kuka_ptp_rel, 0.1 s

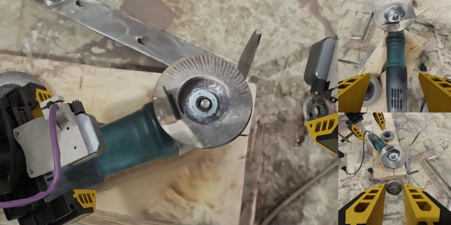R joints 0 110 99 -63 -44 -69, 415 -148 303, 20 69 -69, 96 -27 1, 29. L joints -8 98 69 -33 32 53, 385 115 236, 33 -58 -74, -92 -38 -10, 92. Camera 168 -1 1091, 29 1 -96, 1 -100 -1

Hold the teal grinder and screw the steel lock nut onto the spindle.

R: PTP_REL {A1 2.16, A2 3.36, A3 6.17, A4 -3.08, A5 2.68, A6 0.08}
R: GRIP(0.0)
L: PTP_REL {A1 0.02, A2 1.66, A3 0.33, A4 -0.33, A5 0.05, A6 0.19}
L: GRIP(93.0)
